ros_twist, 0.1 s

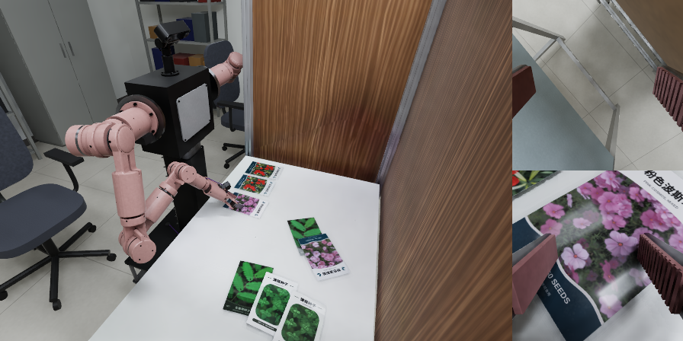R 250 -87 17, 46 51 -73, 75 -66 0, 62. L 358 502 325, 30 -2 -95, -66 -73 -19, 81. Camera 620 -878 775, -28 78 -56, 94 34 0

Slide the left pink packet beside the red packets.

right_twist: {linear: {x: -0.019, y: 0.007, z: 0.009}, angular: {x: -0.03, y: -0.03, z: -0.06}}
right_gripper: {position: 0.061}
left_twist: {linear: {x: 0.000, y: 0.000, z: 0.000}, angular: {x: 0.00, y: 0.00, z: 0.00}}
left_gripper: {position: 0.081}
